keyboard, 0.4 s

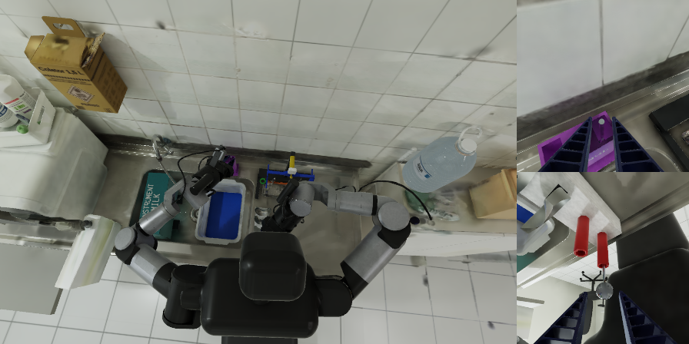R 34 1030 100, -39 82 -41, 73 0 -69, 38. L -112 1044 479, 45 49 74, 85 0 -52, 25. Camera 1326, 1 93 37, 100 -1 0

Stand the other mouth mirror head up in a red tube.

L> w1 x25
